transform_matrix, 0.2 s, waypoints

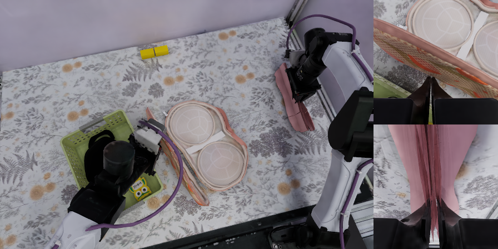R 407 -448 32, 0 1 -100, -6 -100 -1, 9. L 332 36 135, 59 -61 -53, -71 -70 0, 0. Camera 149 -3 772, 33 -8 -94, -24 -97 0
right matrix: 0.998 -0.061 -0.001 0.407 -0.061 -0.998 0.006 -0.448 -0.001 -0.006 -1.000 0.032; gripper: 0.009
left matrix: 0.371 -0.714 0.594 0.332 -0.377 -0.700 -0.607 0.036 0.849 0.001 -0.528 0.135; gripper: 0.000

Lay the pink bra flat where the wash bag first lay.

right matrix: 0.998 -0.063 -0.025 0.403 -0.063 -0.998 0.005 -0.452 -0.025 -0.004 -1.000 0.016; gripper: 0.000
left matrix: 0.371 -0.714 0.594 0.332 -0.377 -0.700 -0.606 0.036 0.849 0.001 -0.529 0.135
